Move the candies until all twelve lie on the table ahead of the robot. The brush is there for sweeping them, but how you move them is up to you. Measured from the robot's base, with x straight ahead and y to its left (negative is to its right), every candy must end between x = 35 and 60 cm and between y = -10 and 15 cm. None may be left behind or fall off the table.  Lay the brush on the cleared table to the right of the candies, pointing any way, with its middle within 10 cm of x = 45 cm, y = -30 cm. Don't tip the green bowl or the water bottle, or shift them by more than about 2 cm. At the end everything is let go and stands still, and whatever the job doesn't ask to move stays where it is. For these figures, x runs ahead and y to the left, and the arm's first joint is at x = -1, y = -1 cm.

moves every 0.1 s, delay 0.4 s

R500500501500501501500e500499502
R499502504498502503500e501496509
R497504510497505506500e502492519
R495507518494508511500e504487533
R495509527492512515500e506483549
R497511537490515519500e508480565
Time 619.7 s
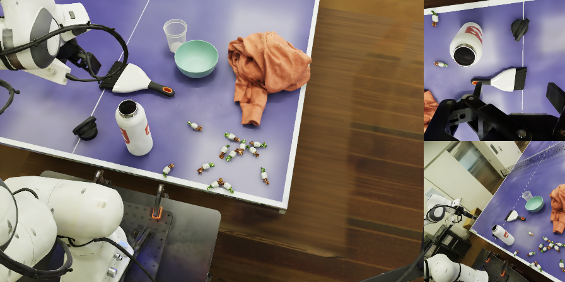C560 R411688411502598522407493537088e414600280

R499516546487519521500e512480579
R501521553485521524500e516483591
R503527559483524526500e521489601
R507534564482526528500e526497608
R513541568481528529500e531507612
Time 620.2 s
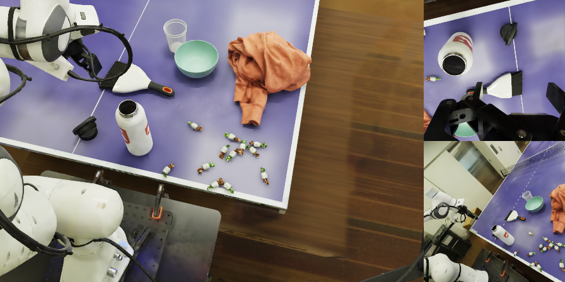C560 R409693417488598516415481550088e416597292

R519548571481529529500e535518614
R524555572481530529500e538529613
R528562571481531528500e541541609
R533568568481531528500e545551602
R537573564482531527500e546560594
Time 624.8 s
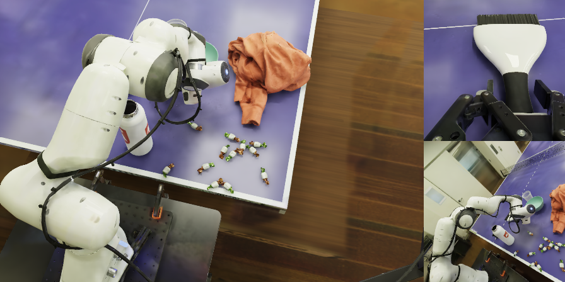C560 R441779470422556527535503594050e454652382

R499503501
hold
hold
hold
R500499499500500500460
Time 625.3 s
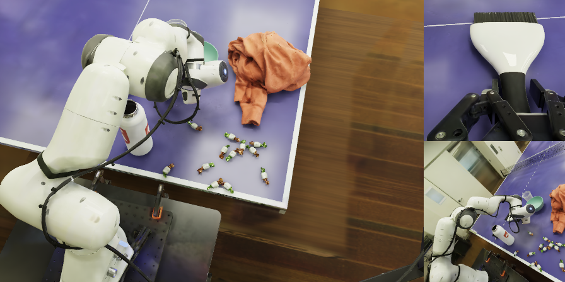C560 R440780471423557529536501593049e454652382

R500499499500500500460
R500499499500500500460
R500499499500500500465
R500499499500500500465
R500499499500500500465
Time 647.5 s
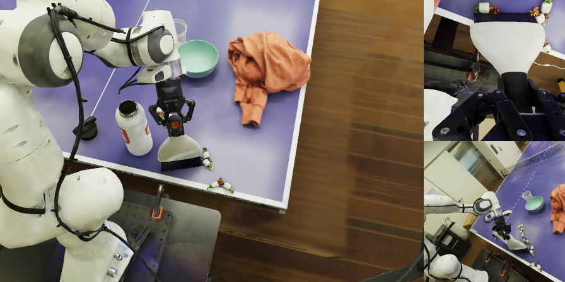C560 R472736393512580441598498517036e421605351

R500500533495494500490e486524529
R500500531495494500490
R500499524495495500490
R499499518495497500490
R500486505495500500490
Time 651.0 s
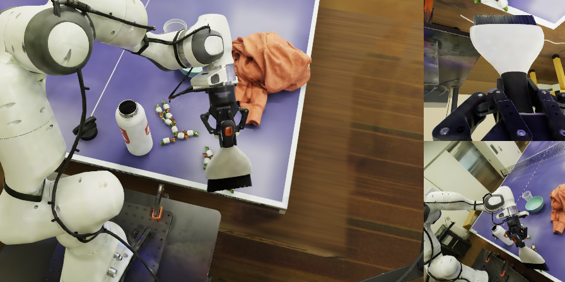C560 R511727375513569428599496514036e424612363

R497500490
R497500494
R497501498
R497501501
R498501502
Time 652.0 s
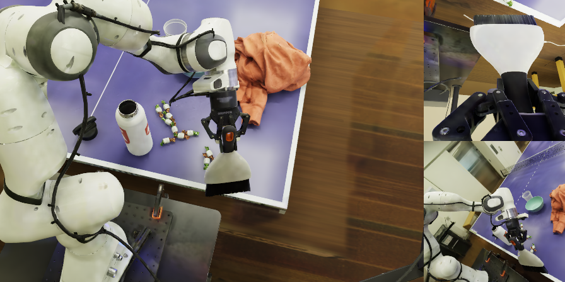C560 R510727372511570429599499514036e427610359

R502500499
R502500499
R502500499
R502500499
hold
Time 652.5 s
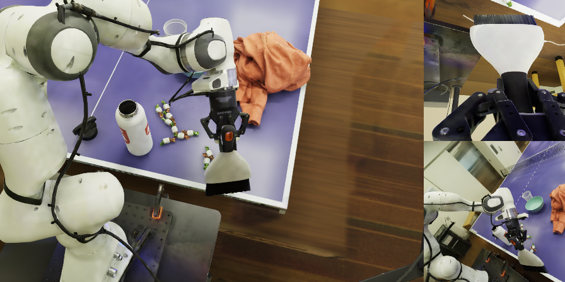C560 R510727372511569429599498514036e427610359

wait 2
R501499501
R501499501
R501499501
R501499501
R506499492502504500490
R511499482504507500490
R515500474506509500490
R515501469507511501490
R507512476506508502490
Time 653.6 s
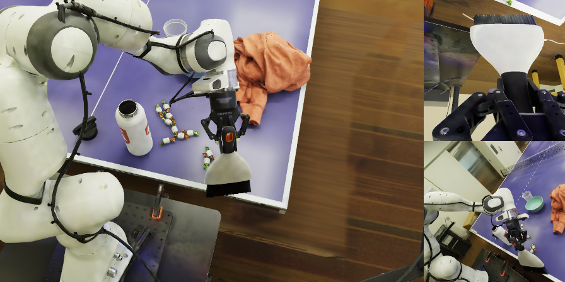C560 R511727371511569428599498513036e427610360

R499523485506506503490
R492528495505503503490
R489530500504501503490
R490524508502500503490
R491517514502499503490
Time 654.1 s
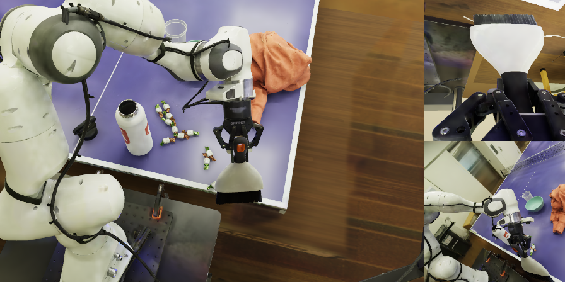C560 R519727361506571430600495503036e430610359

R489511522502498503490
R488506530502498502490
R486504536502496502490
R484503539502496502490
R481503540501494502490
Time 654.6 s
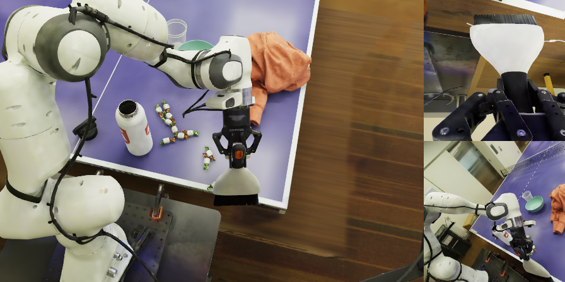C560 R517734363505573432600496503036e431611361

R480502540501493502490
R479502539500492502490
R478501539500491502490
R477501538500490503490
R477500537499489503490
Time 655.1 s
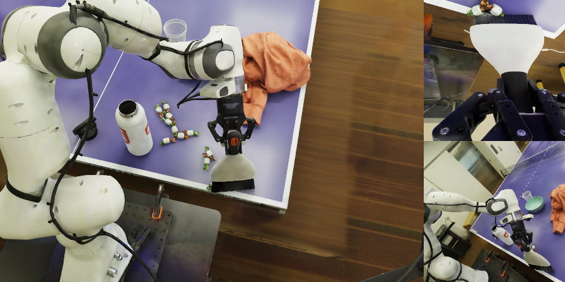C560 R514735376510575435599495511036e429613363

R476500536499487503490
R476499535499486503490
R476499534499484502490
R476499533499483502490
R475499533500482502490
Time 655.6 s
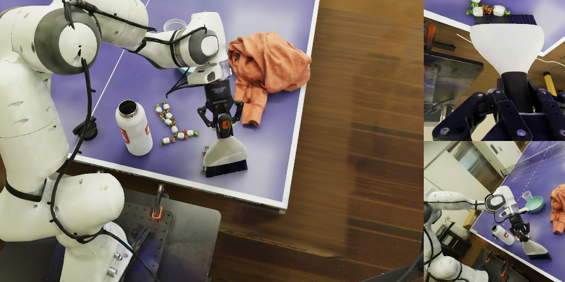C560 R507735391518577439597495523036e425613364

R473500532500481502490
R472500530500480503490
R471499529500480503490
R470499526501480503490
R469498524501480504490
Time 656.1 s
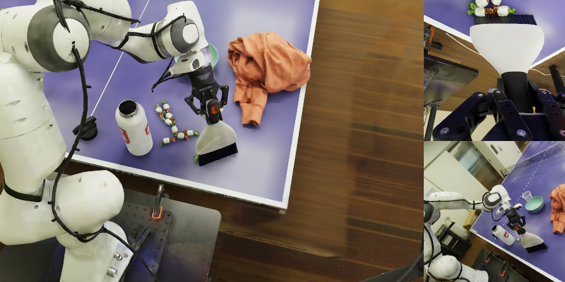C560 R499735404530577443591496541036e420614365

R468499521501479504490
R467499519501479505490
R467500517501479505490
R466500515501480505490
R465500514500480505490
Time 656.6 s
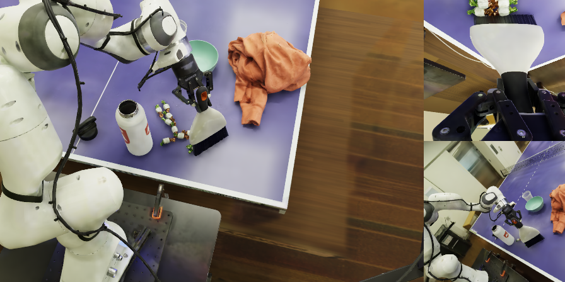C560 R491735416542577452579495562036e415613363

R465500514500480505490
R464500513500479505490
R463500513500479505490
R462500512500479505490
R461499512500480505490
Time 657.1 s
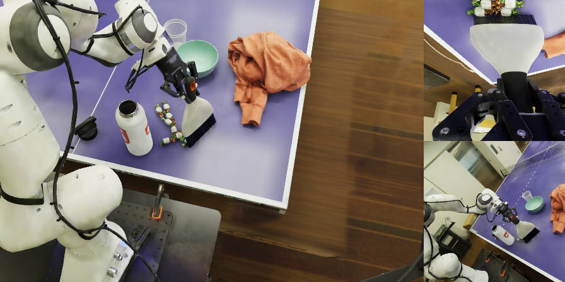C560 R482735425552578464562496578036e411611360

R462499512500481505490
R463499511499481505490
R468500509499486504490
R472500507499490504490
R483488502500494504490
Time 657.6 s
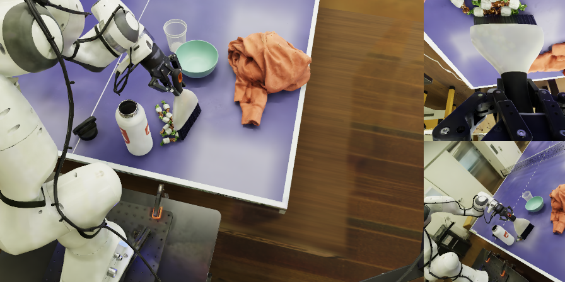C560 R471735433557579477542496591036e409609357

R493475498500496504490
R508470491503498509490
R521469483505500513490
R531479474507501518490
R534491469509502522490
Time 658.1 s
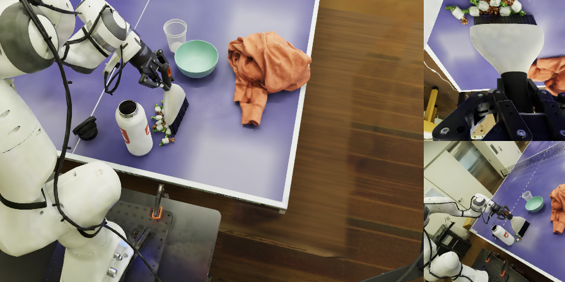C560 R464734437558580484532496595036e410607354

R529502469510502523490
R521507471510502522490
R512508477509501519490
R501506484506499513490
R498506488505499511490
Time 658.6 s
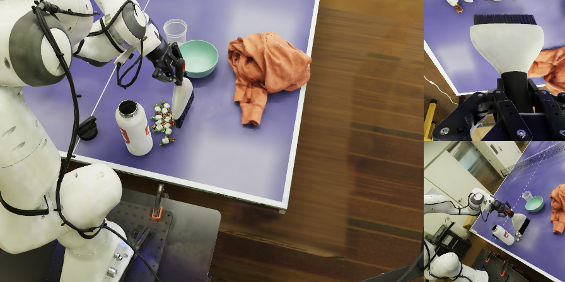C560 R479726433545589490536493593036e419602346

R496506491505499510490
R498506491505499510490
R500505491504499509490
R500504491504500508490
R499503492504500508490
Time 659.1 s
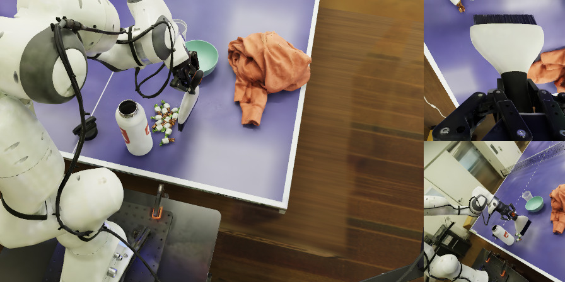C560 R485728427531595496540491591036e426599341

R498503492504499508490
R498503492504499508490
R496503493503499506490
R493502495503499505490
R490501497502499504490
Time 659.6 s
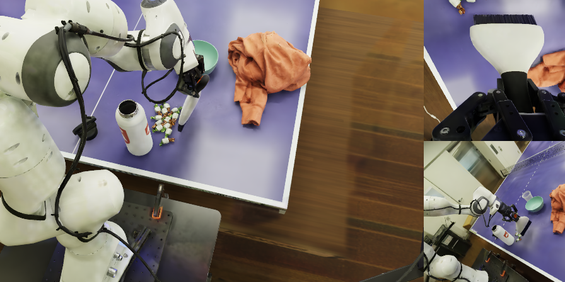C560 R489729425525597498542491590036e428599340

R489501498502498504490
R489500498502498504490
R489500498502498504490
R490500498502499503490
R492500498
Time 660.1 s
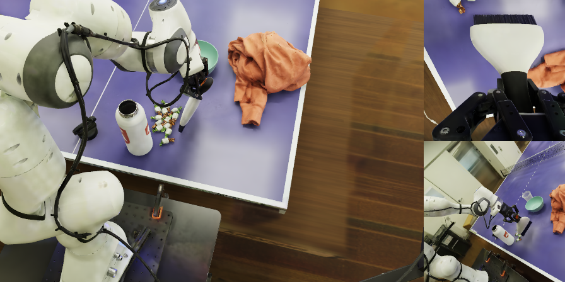C560 R491730424523597499542491590036e429599340

R495500499
hold
hold
R502501500
R502501500
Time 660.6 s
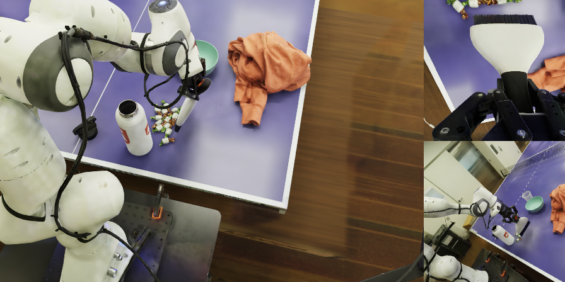C560 R488730424519598502542490590036e429599338

R502501500
R502501501
hold
hold
hold
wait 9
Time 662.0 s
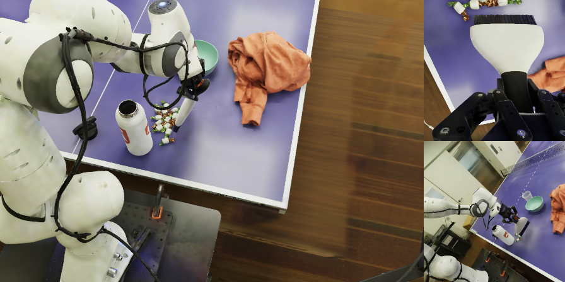C560 R488730423519598502542490590036e429598338

hold
hold
hold
hold
hold
R510505493503501506490
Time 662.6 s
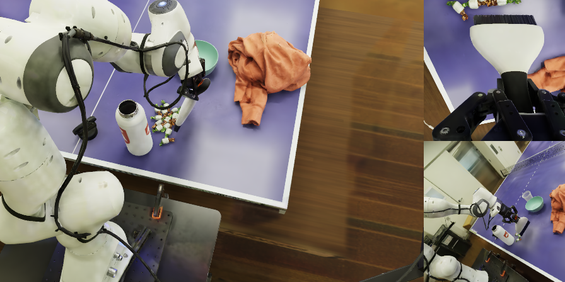C560 R488730424520598502542490590036e430599338

R520510487506502511490
R531515482509504516490
R538519478511504517490
R538523478512504518490
R536524480512504518490
R533527482511504519490
R529529484510503520490
R527531486511503521490
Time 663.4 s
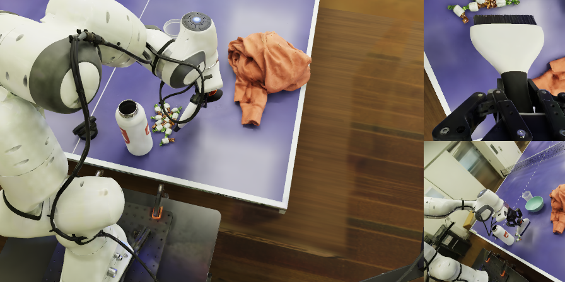C560 R497735418500599513548489587036e434601341

R526533487511503521490
R525536488512504522490
R524537488512504522490
R523540489512504523490
R521542490512504523490
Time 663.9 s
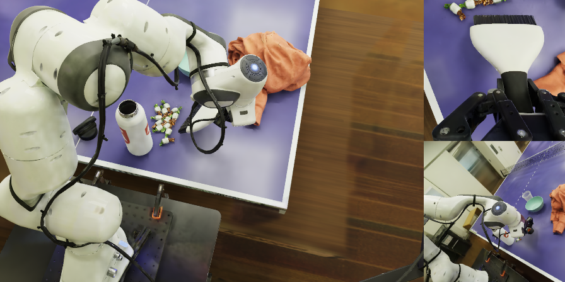C560 R509746410477593529556489582036e446607348

R519544491512504524490
R517544492512504524490
R512533495508503518490
R509530497507502516490
R505525499506502515490
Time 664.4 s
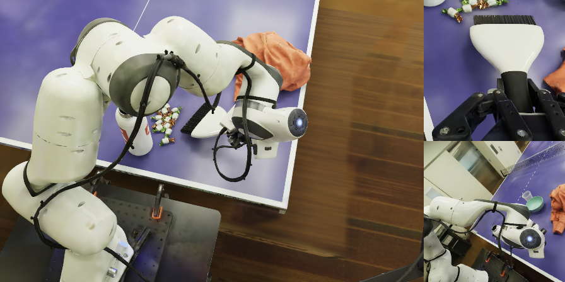C560 R517759404456578545564492576036e464621354

R503522501506501514490
R502518499504501512490
R502516498502501509490
R500513498501500507490
R499510499501500506490
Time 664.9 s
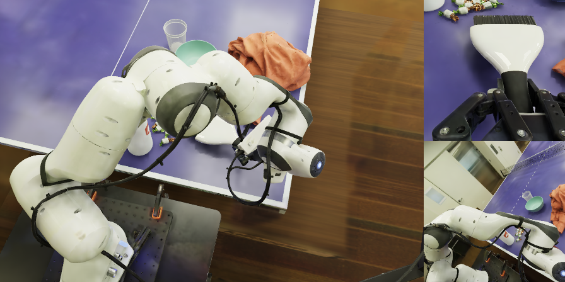C560 R521772402445562556568496573036e480637354

R498508499500500506490
R498507498500500505490
R498507497500500505490
R498507497500500505490
R498505497500500505490
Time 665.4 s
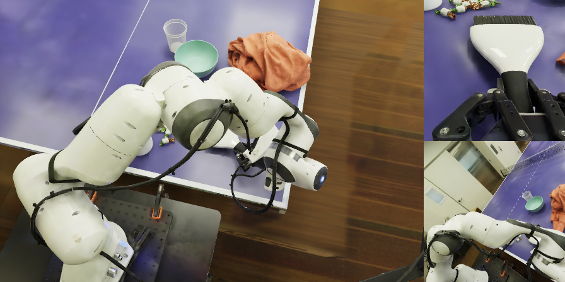C560 R522778402442557558569497572036e485646353

R498503497499500504490
R498502497498500503490
R498502497498500502490
R497501497498500502490
R497501496498500502490
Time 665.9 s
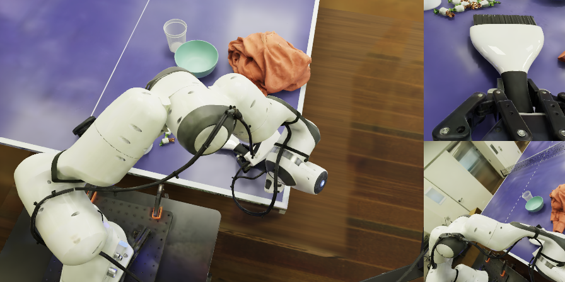C560 R522780402440554560570498572036e487649353

R497501496498499502490
R497501496498499502490
R498501496498500502490
R498501497
R499500497
R500500497
R500500497
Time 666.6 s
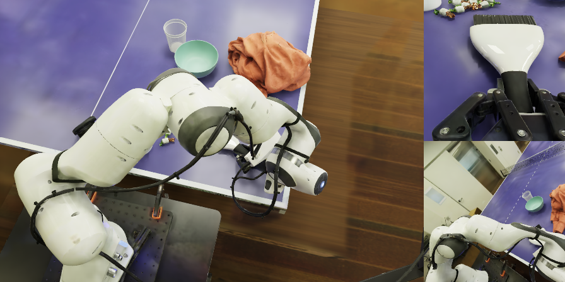C560 R521780402440553560570498572036e487650353

R500500498
hold
hold
hold
hold
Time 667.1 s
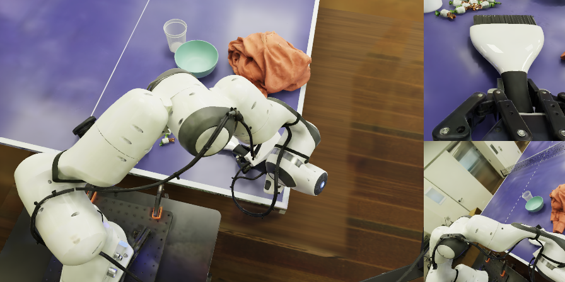C560 R521780401439553559570500571036e487650353

hold
R500499500500499500540
R500498500500499500540
R501493499500500500540
R502488499500500500540
R503477497500500500533
R504465496500500500523
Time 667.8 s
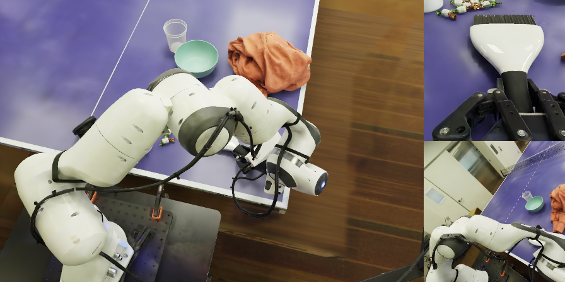C560 R521780401439553559569500572046e487650353

R505454495499501500513
R505447495
R503444494
R500444493
R495459495
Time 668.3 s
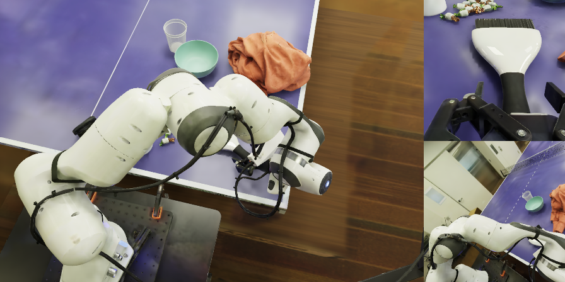C560 R524775399438553558569501573088e487647351

R491474497
R489487499
R488495500
R489497501
R491497501
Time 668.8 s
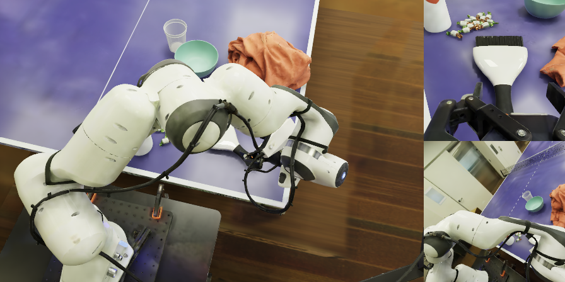C560 R528758397439554558569501572088e484639349

R493496501
R497496501
R500497500
R502499500
R503502500
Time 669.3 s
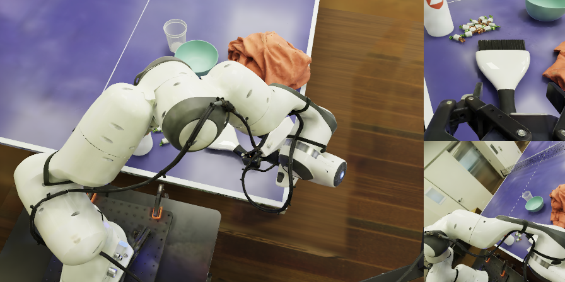C560 R525758397438553558569502572088e483636348

R502503501
R502503501
R501503502
R501502502
R501502502
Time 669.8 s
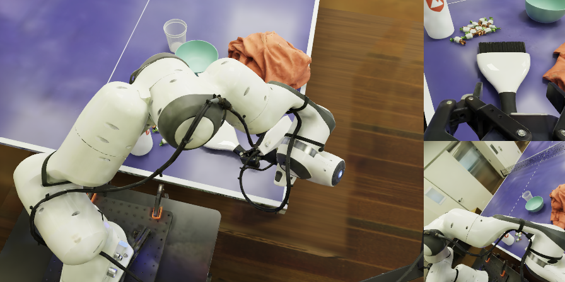C560 R525756397439554558570502572088e482634348

R501502502
R501502501
R501502501
R501502501
R501502500
R501502500
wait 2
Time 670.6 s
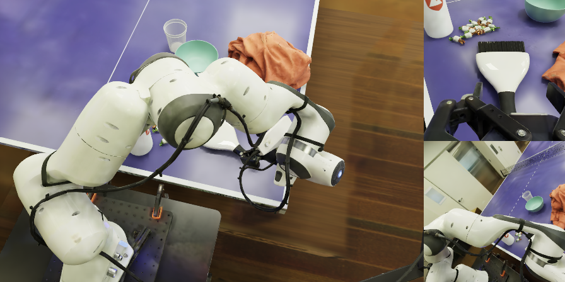C560 R525757397439554559570501572088e482634348

hold
hold
hold
hold
hold
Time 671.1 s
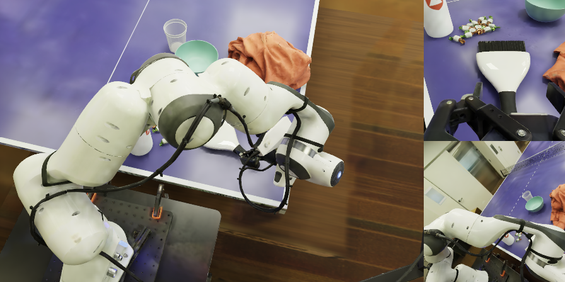C560 R525757397439554559570501572088e482635348

done
